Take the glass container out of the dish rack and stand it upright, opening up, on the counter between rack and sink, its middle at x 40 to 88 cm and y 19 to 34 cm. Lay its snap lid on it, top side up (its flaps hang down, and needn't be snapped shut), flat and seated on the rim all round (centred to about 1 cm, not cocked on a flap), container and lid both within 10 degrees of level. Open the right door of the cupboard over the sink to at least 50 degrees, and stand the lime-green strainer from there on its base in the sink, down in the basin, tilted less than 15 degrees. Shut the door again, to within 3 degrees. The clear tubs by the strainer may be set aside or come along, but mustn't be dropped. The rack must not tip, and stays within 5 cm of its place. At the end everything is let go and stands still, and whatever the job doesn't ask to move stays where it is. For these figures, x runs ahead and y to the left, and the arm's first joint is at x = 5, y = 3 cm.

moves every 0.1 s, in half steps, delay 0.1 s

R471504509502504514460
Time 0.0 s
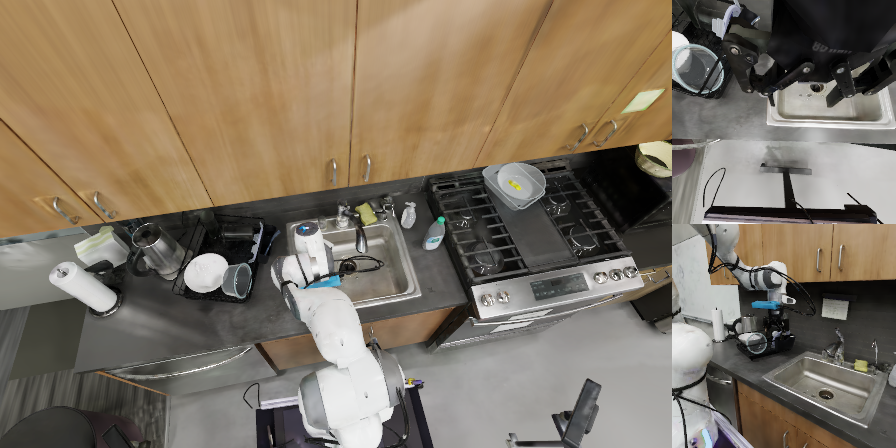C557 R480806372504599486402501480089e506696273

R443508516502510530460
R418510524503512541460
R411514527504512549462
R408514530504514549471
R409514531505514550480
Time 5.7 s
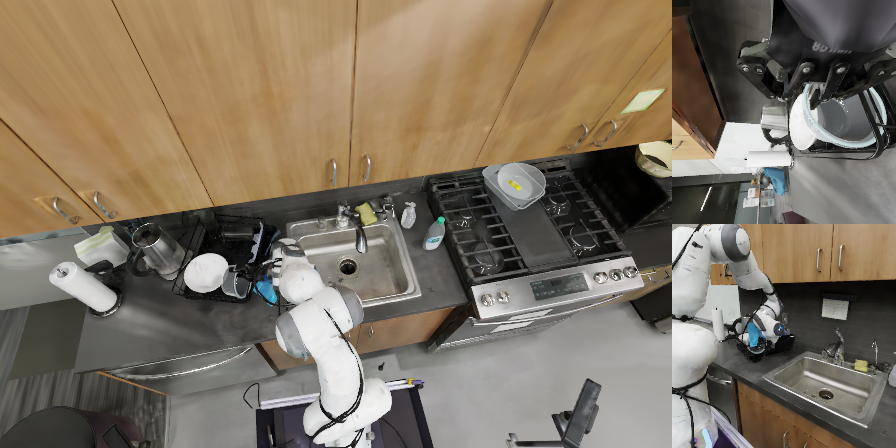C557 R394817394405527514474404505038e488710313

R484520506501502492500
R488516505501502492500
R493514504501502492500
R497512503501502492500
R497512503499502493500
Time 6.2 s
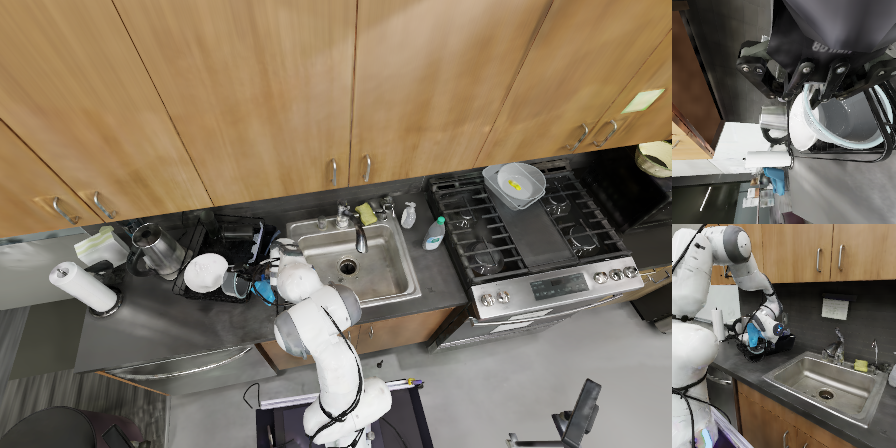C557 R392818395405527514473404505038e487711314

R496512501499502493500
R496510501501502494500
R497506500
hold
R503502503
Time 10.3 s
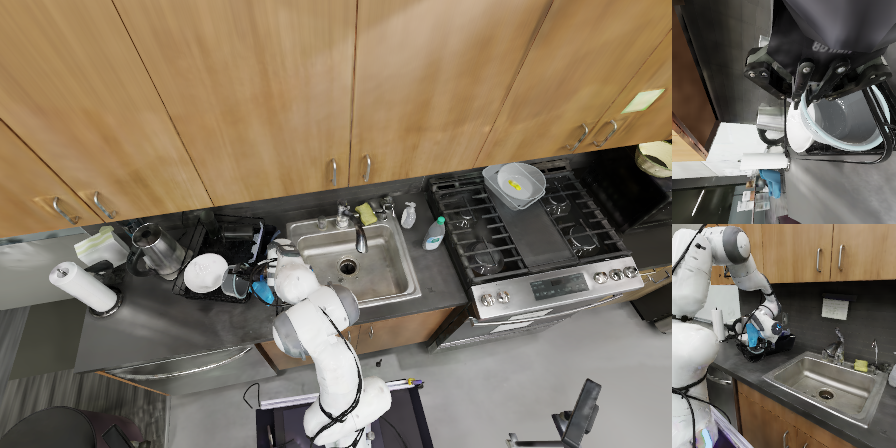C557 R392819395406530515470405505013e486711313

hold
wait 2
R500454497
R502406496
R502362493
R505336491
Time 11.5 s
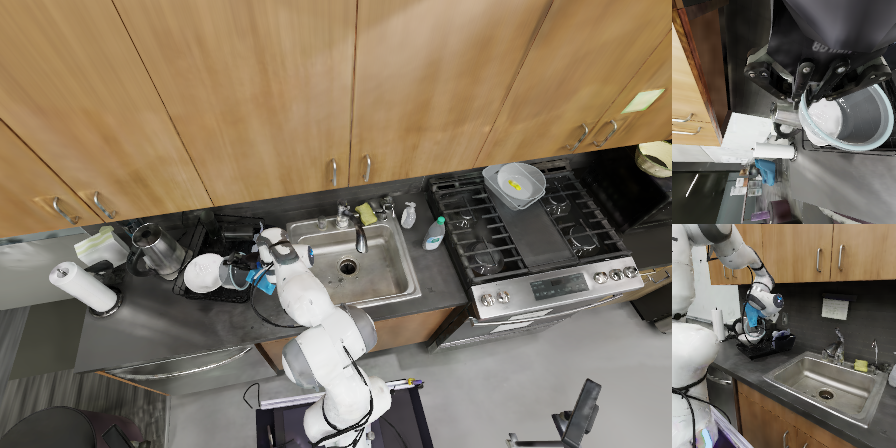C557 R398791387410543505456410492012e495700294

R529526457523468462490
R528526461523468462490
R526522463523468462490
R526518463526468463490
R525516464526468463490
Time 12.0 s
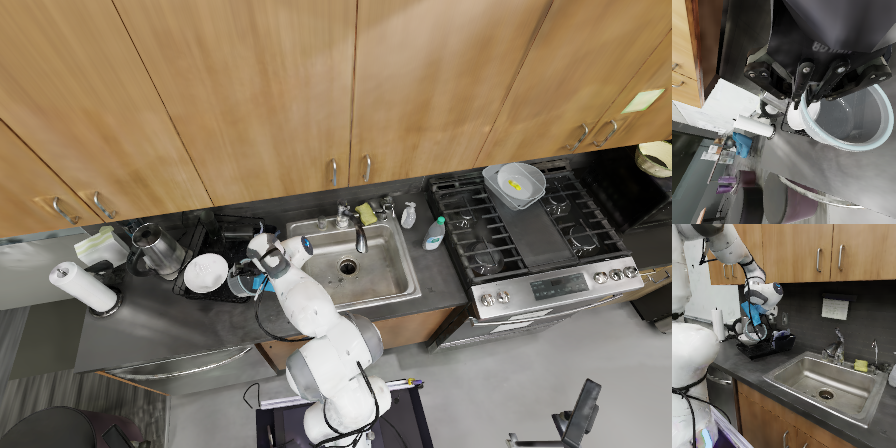C557 R405798378424564493440426470012e498698288

R525514464526466463490
R525514464526466463490
R525514464527466464490
R525516464527466464490
R524516467527466464490
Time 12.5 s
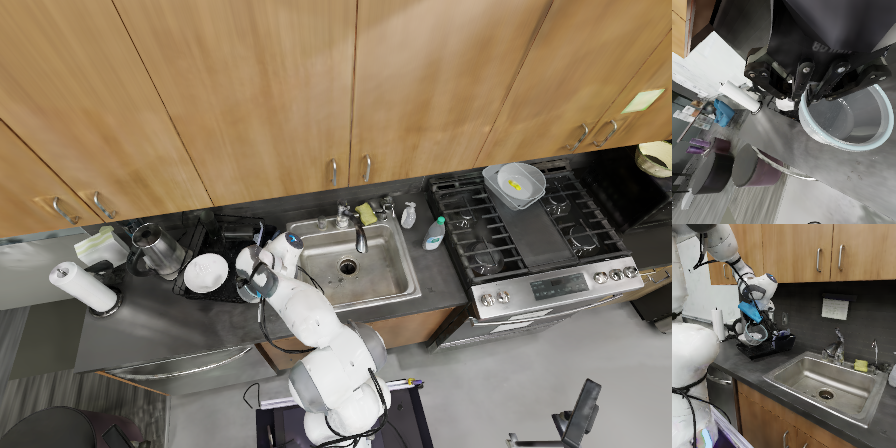C557 R412802370442580488434444450012e499697283

R524514467527466464490
R523514468529466466490
R523512468529466466490
R523512468529464466490
R523512468529464466490
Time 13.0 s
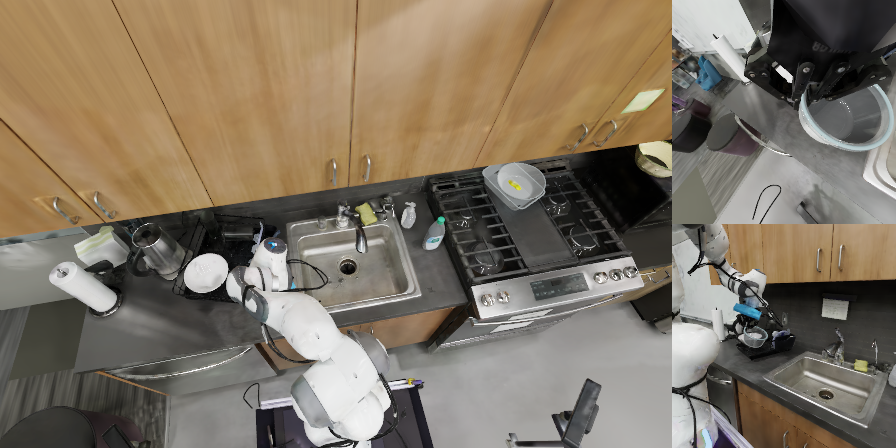C557 R420807361469594490437471428012e501696276

R521512469529464466490
R520514468529462466490
R520524468529462466490
R518532469529462466490
R512552477525466474490
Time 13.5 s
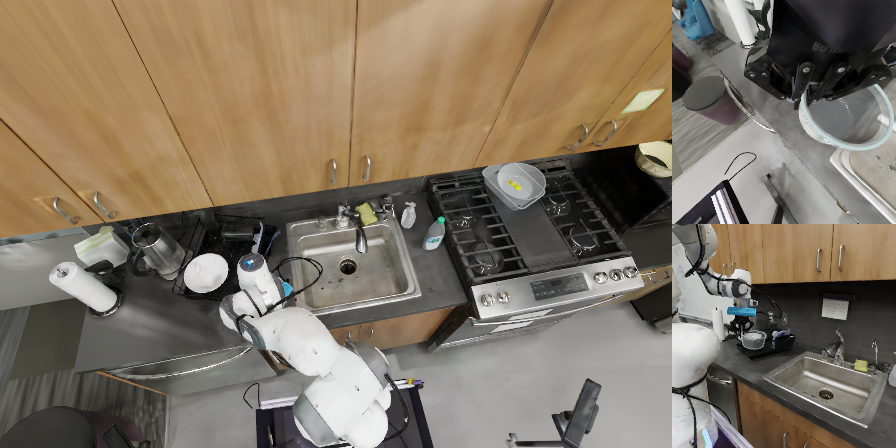C557 R428814353495600499451496413012e501696272

R504566483522472479490
R499576490517476483490
R492584499512482490490
R480590507507486496490
R473592515504490502490
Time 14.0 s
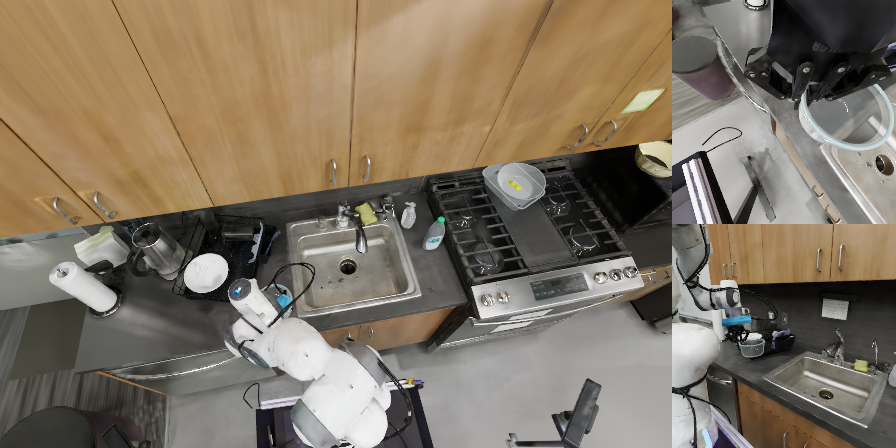C557 R432827348505600507460508409012e499696273

R470576520503492503490
R468566521501494504490
R467556520501494504490
R466548518502494506490
R467542517504494505490
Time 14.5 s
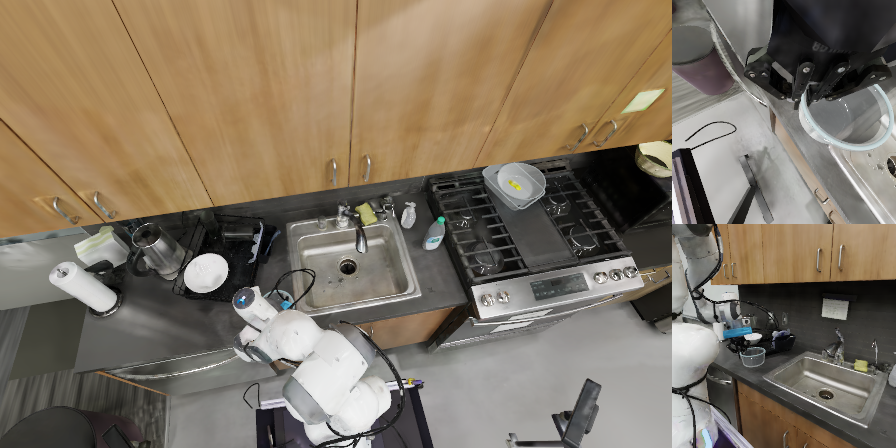C557 R433840348505600507460508409012e494698283

R467536517503494503490
R469530516501494504490
R467526517501494504490
R468522518502494506490
R468520518502494506490
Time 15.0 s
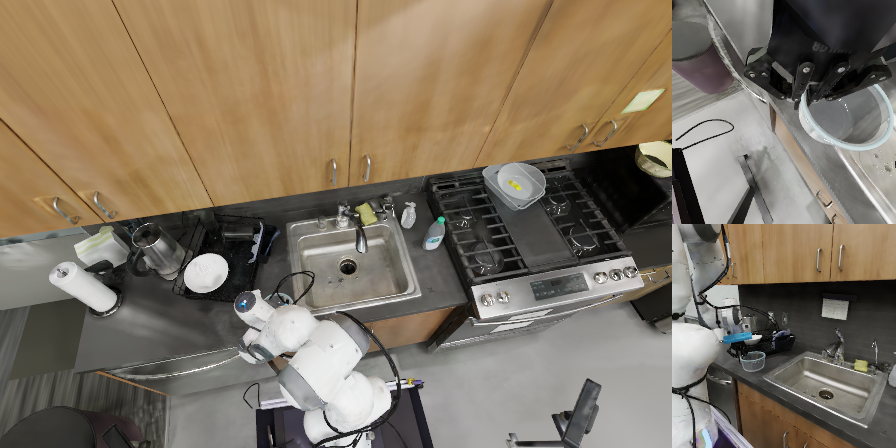C557 R433846348506600507461509408012e492699288

R470520520502494506490
R470516520501494504490
R470512520501494504490
R470506520502496506490
R470502523502496506490
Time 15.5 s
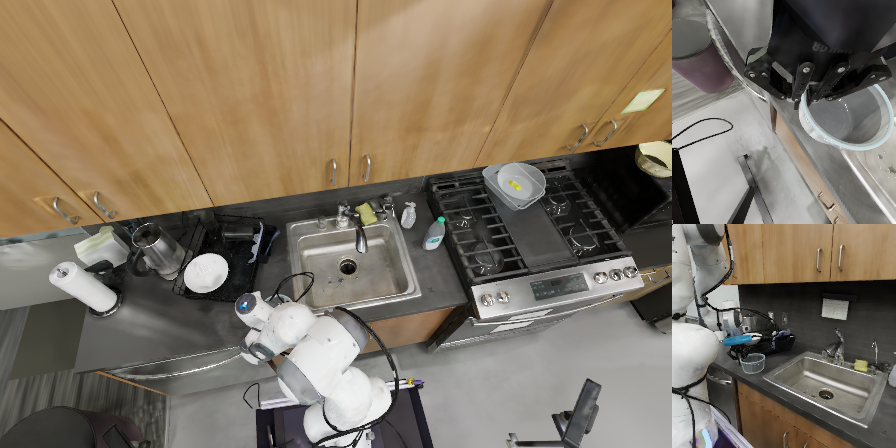C557 R432848347506600507461508408012e491700291

R470500523504494505490
R472500523504494505490
R474502519
R482504513
R489504506
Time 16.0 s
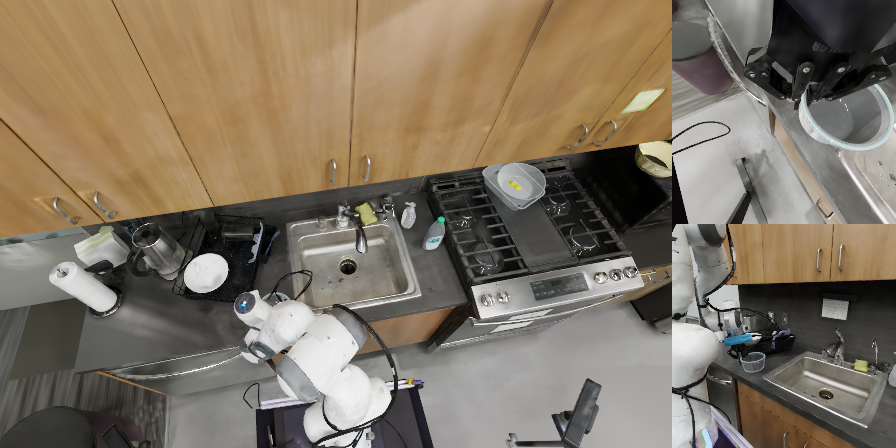C557 R429848350503600509463509408012e490701292

R494502502
hold
hold
R502496496
R502496496
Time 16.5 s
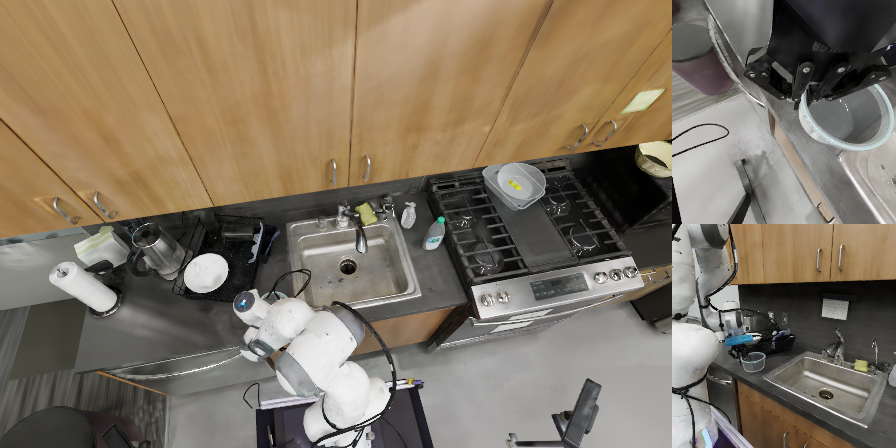C557 R428849351503600508463509408012e490701294

R502496496
R502496496
R503498497
R503498497
R503498497
R503498497
R504508499
R504516499
R504522499
R502522499
R500526500
R500528503
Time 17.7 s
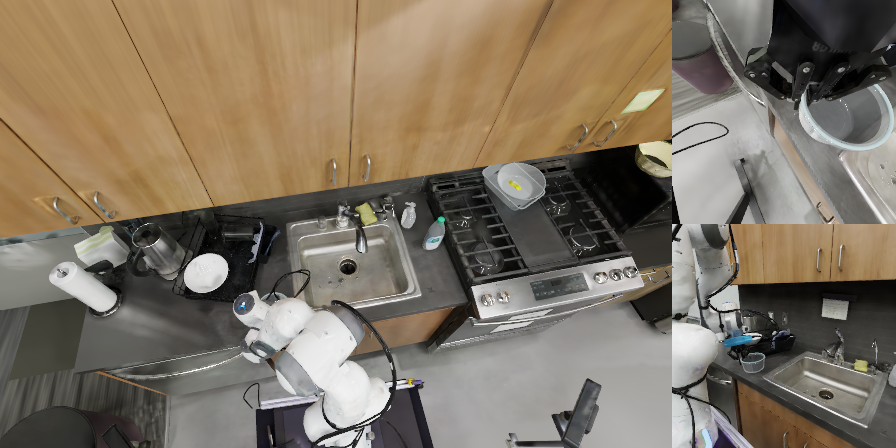C557 R429850350504600509463510408012e489702295

R500530503
R501532504
R499528506
R499524506
R498518504
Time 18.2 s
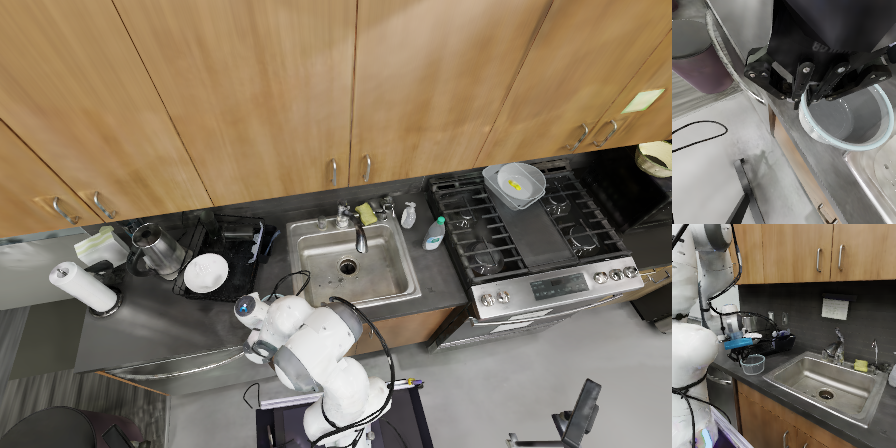C557 R429853350503600509463510408012e489702297

R497514505
R497512505
R498510507
R497510505
R497510503
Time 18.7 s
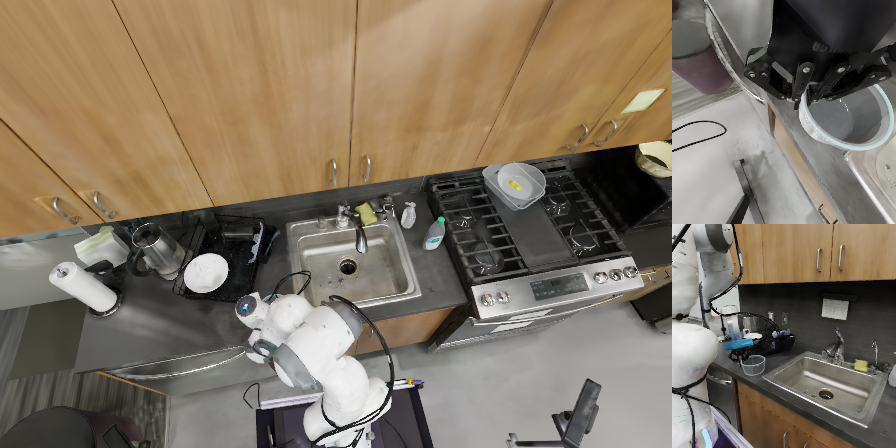C557 R429854351503600509463510408012e488703298

R496510498
R497510497
R499510496
R501510494
R502508493
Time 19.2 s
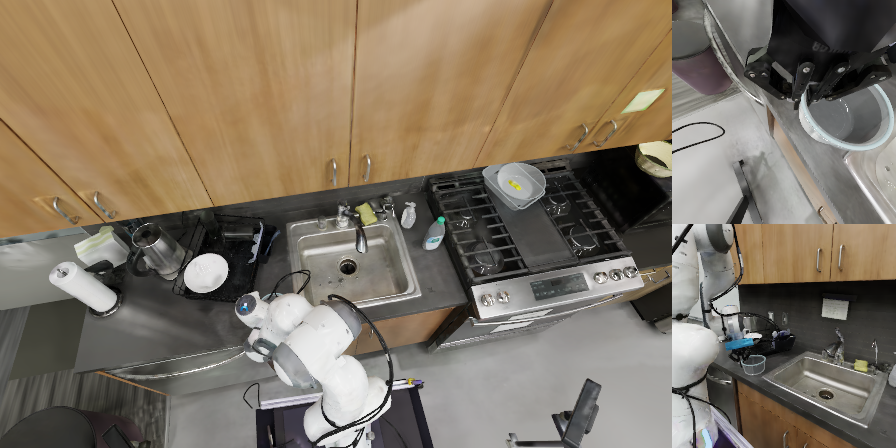C557 R428854351503600510463510408012e488703299

R503508495
R503508495
R503508495
R503508495496500498520
R503508495496500498520
R503508495496500498520
R502502499499500498511
R498492504
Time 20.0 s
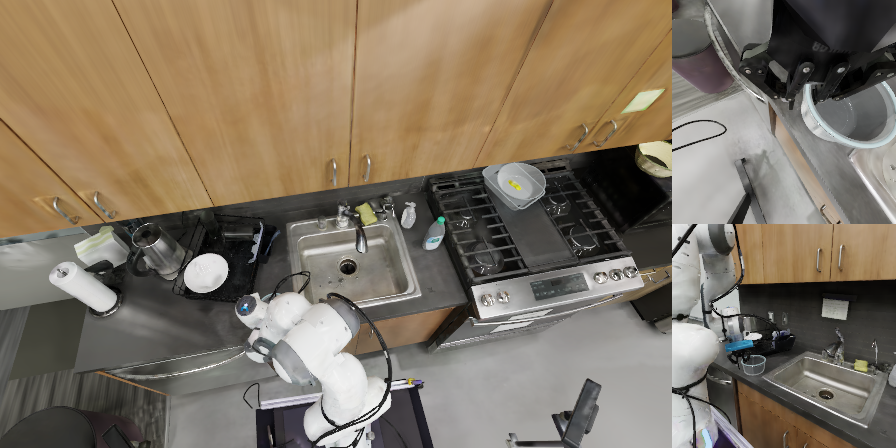C557 R429857350504600507463508407033e487704300

R499486506
R501486504
R504488502
R507490499
R506490498
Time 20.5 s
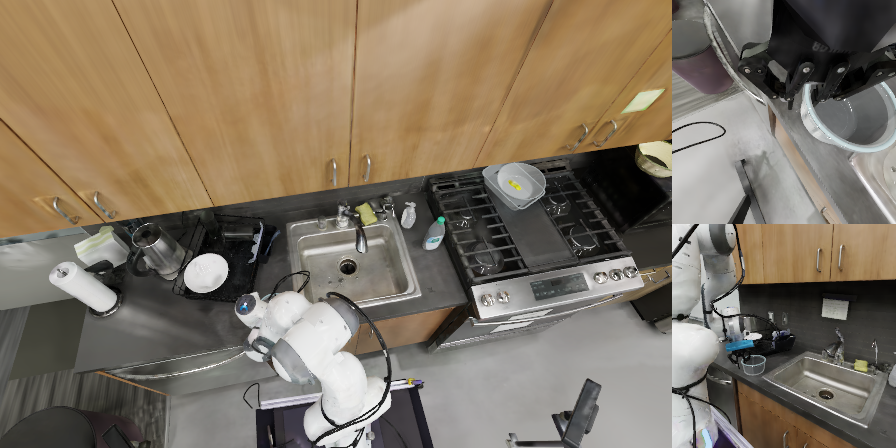C557 R428856351503600508463508408033e487704300

R507492496
R506494495
R505498493
R505500493
R502502493
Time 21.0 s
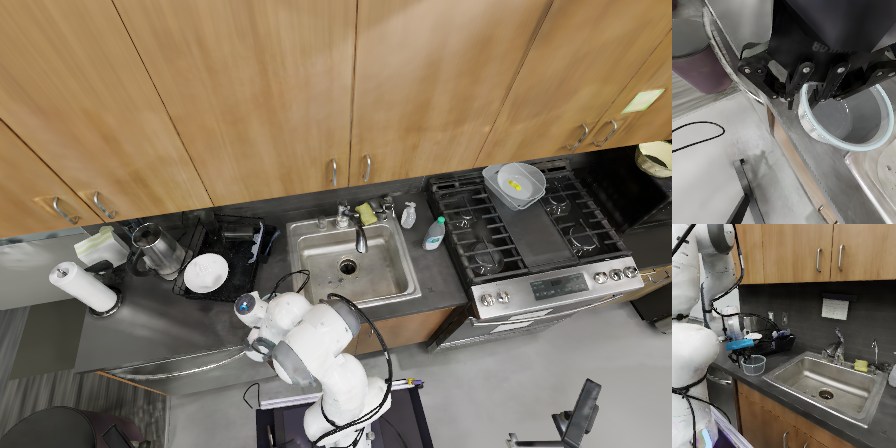C557 R429855351504600508463509408033e487704299

R499502496
hold
hold
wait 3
R498454501501506504500
R498406501501510507500
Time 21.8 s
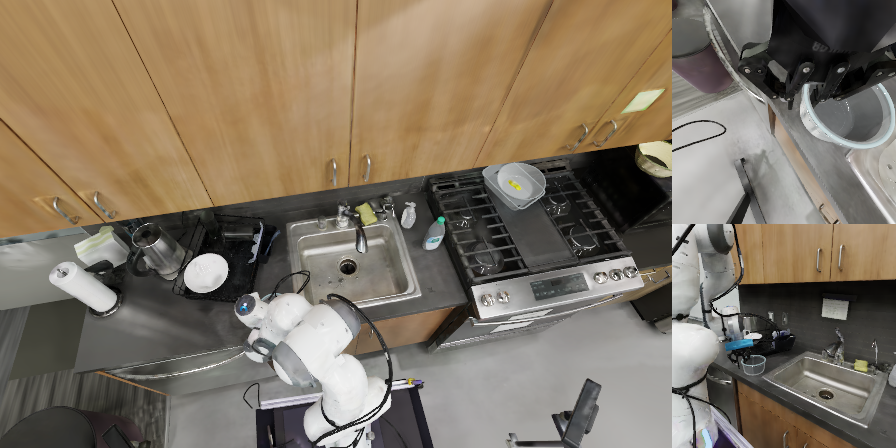C557 R428853350503600507461508408033e490702294

R503362503504514507500
R511336504505514506500
R517330512508518506500
R520334517509524508500
R516358541509532514500
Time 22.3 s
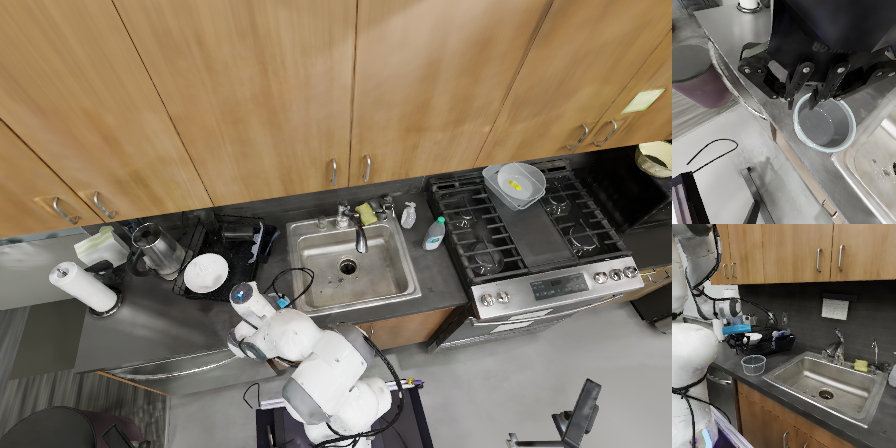C557 R427825352497600509450507414033e497697277

R511380564508540516500
R508414587507544518500
R506442601505548519500
R502468584502538514500
R498480588501540517500
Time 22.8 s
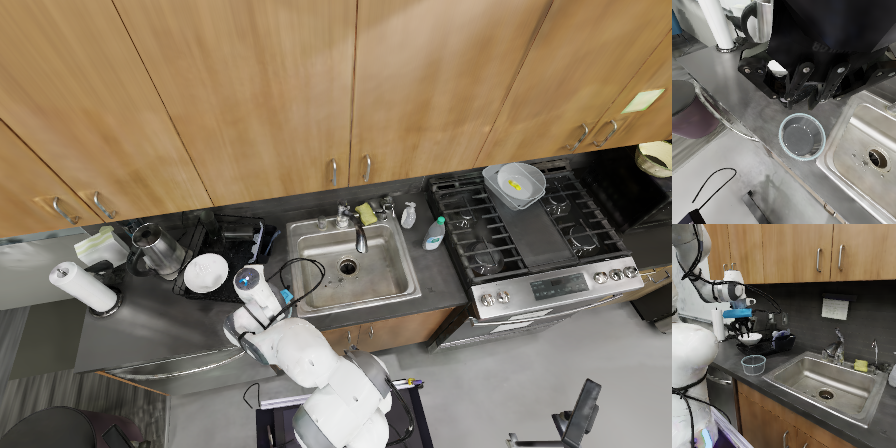C557 R428809364489598516431504428033e501696268

R491486599503542519500
R489494590503536516500
R487496600504538517500
R486494608504542520500
R486496595504536517500
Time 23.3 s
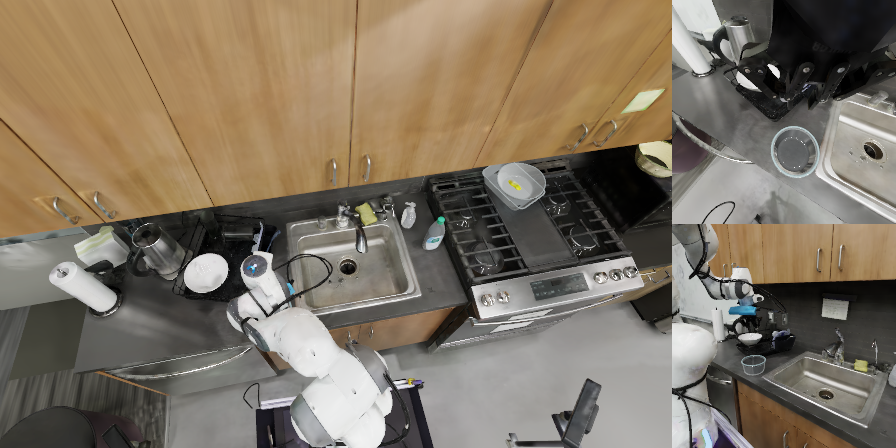C557 R428806375484597521418499443033e500696272

R489494603504538517500
R487494610505540519500
R490496597504536517500
R490496604504538517500
R491494611505540519500
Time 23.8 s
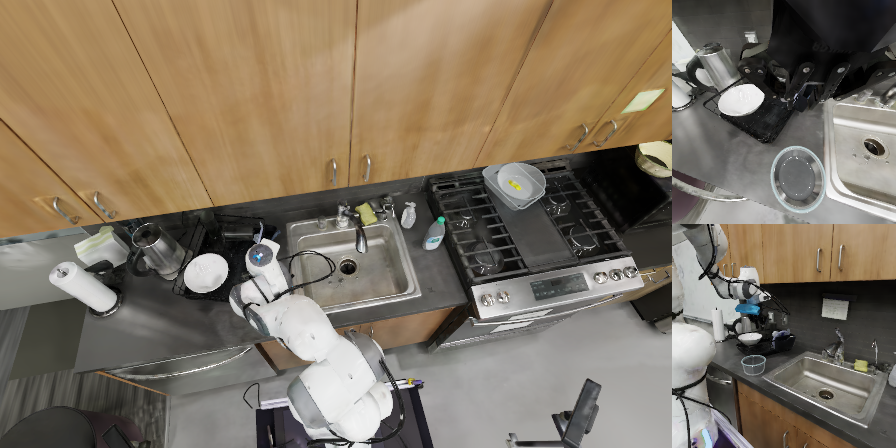C557 R426803388479594526408491461033e498697279

R494496599504534515500
R495496606507536515500
R495496613507540515500
R495500600506536513500
R496500608506538516500
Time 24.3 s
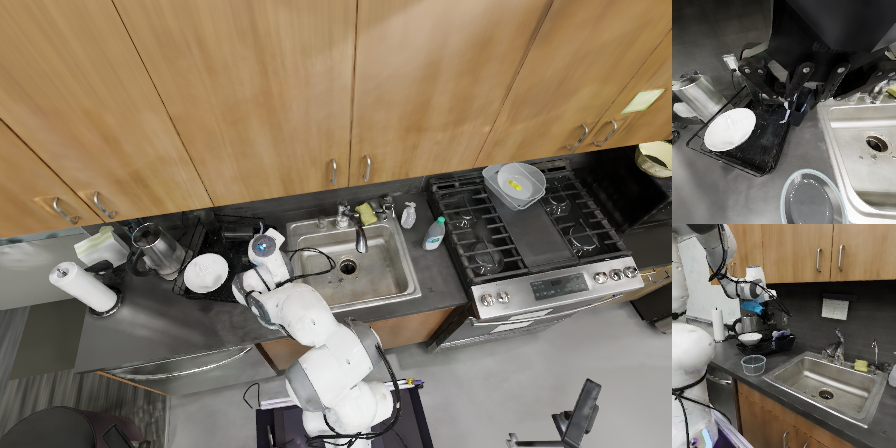C557 R425799403477591534403481483033e497698287

R495498613507540518500
R496500602507534515500
R493514607506532513500
R491526611506534513500
R488532611506532513500
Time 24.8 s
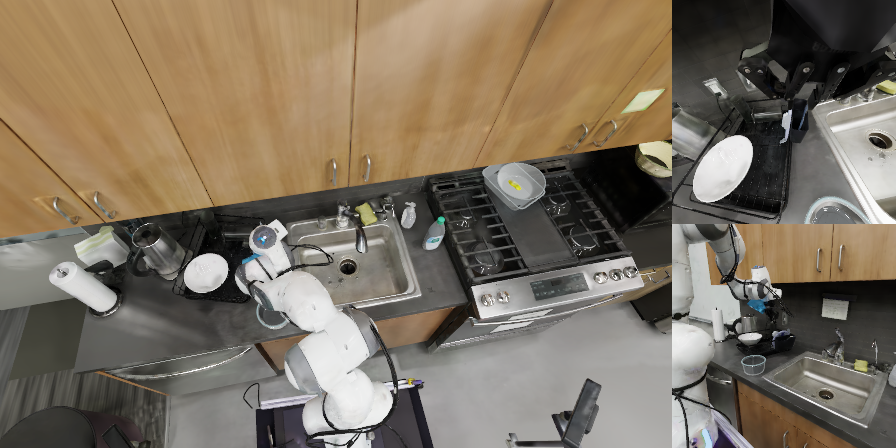C557 R425797417477588542404473502033e495701296

R484548599505524512500
R481556581504514507500
R480558566504508505500
R484554555503506503500
R486546548504506502500
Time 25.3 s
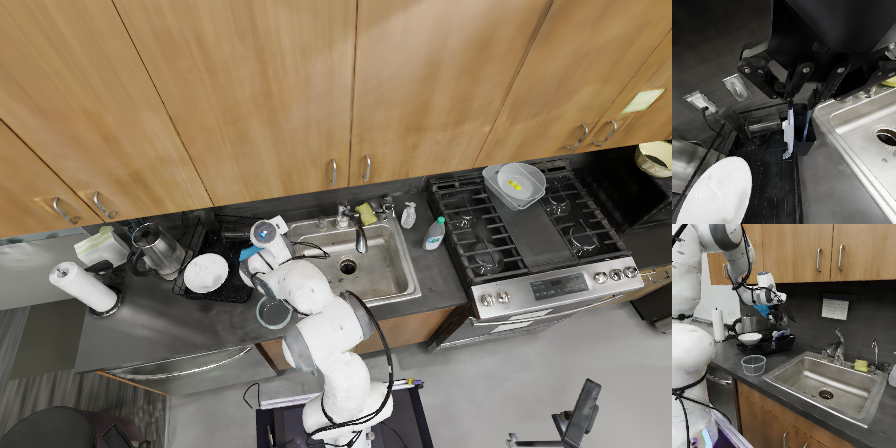C557 R423804425476587544405470509033e493704304

R490540545
R492536540
R492534538
R492534538
R492534538
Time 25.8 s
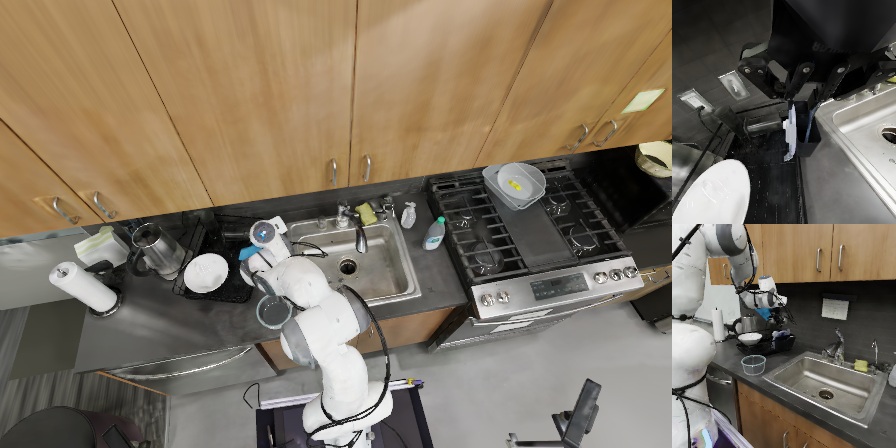C557 R421807428476587544405469509033e492707308

R495532535
R498528533
R499524530
R499520527
R499518527
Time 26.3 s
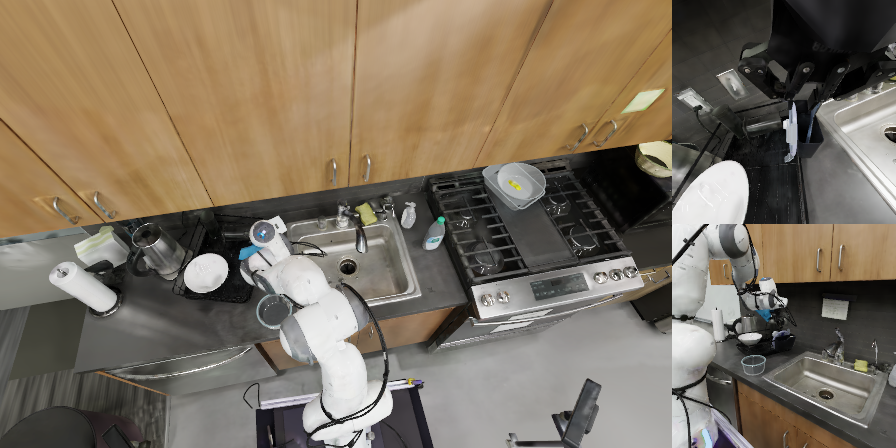C557 R421809429476587544405469510033e491708311

R499518524
R499518521
R498514517
R498508510
hold
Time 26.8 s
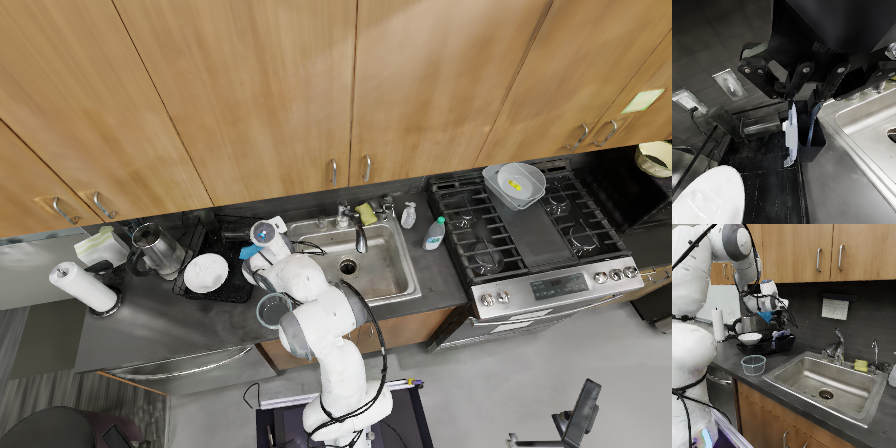C557 R421812432477586546405469510033e490710313

R499496498
R502494496
R503496495
R505498496
R505498496
R503498495
R503498495
R503498495
R503498495
R498514504
R492530515
R492530515
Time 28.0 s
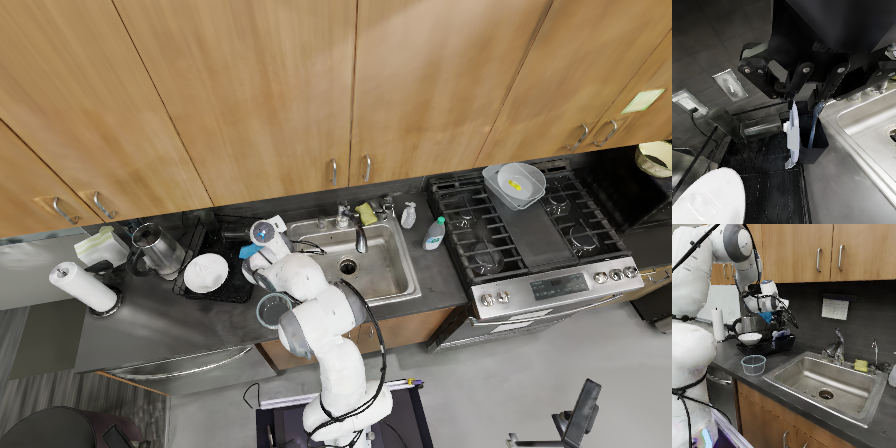C557 R420812433477586546405469510032e489711314

R485540523
R480540529
R477540535
R480532532
R482530531
